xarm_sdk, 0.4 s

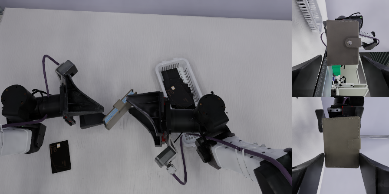R 359 42 147, -5 100 -1, 2 1 100, 75. L 342 118 143, 20 -98 2, -1 1 100, 86. Camera 138 0 752, 38 2 -92, 5 -100 0
right.set_servo_cartesian([358.5, 41.8, 147.4, 90.4, -1.0, -177.0])
right.set_gripper_position(736)
left.set_servo_cartesian([342.2, 118.2, 142.7, 89.1, -0.6, 11.6])
left.set_gripper_position(850)

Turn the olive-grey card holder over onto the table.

right.set_gripper_position(617)
left.set_servo_cartesian([348.6, 118.4, 142.8, 88.8, -0.4, 12.8])
